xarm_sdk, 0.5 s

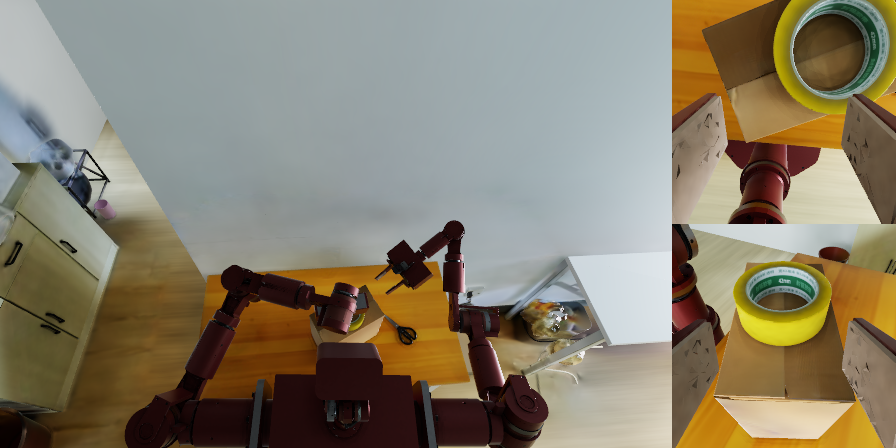R 409 -151 324, -45 76 -47, 86 51 0, 51. L 297 1 352, 17 3 -98, 17 -98 0, 47. Camera -85 38 1378, 57 -3 -82, 0 -100 3
right.set_servo_cartesian([409.1, -150.6, 323.7, -179.8, -61.9, 120.6])
right.set_gripper_position(589)
left.set_servo_cartesian([296.8, 0.6, 352.0, 179.9, -10.0, 10.1])
left.set_gripper_position(540)

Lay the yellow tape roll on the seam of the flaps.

finish()
